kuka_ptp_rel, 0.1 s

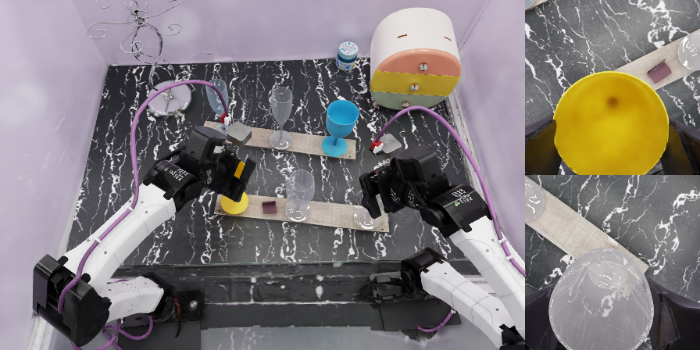R joints 22 40 43 -50 -2 0, 183 -224 159, 61 27 -74, 40 -92 0, 68. L joints -37 70 58 -36 0 1, 255 113 170, 54 -40 -74, -61 -80 -1, 79. Camera -174 47 962, 47 -1 -88, -8 -100 -3

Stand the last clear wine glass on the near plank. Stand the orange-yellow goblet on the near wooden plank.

R: PTP_REL {A1 0.07, A2 -0.15, A3 -0.75, A4 0.57, A5 0.06, A6 0.11}
R: GRIP(55.6)
L: PTP_REL {A1 -0.11, A2 0.07, A3 -0.51, A4 0.52, A5 -0.14, A6 -0.04}
L: GRIP(68.1)
